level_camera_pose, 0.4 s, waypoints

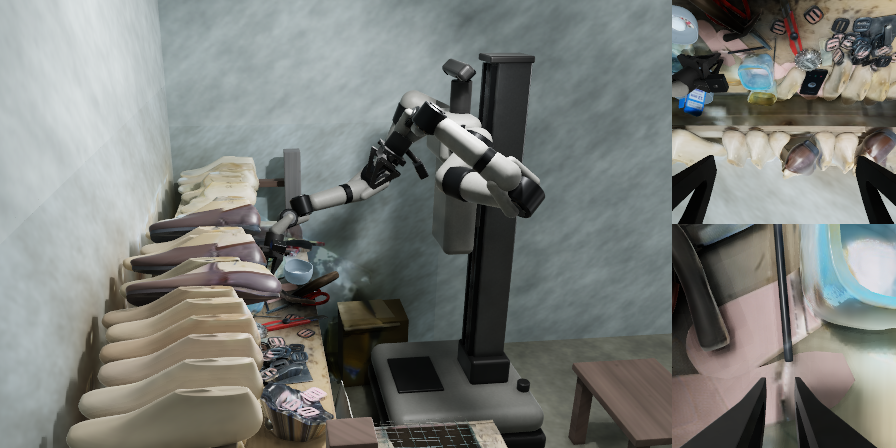R -206 812 1756, -16 86 -49, -95 -27 -17, 18. L 91 452 1574, -57 82 -2, 7 2 -100, 89. Camera 859, 0 34 94, 100 0 0
R449703689484586451405473483018 L523613644443582498507502400089

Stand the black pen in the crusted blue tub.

R446710683483586451406471482018
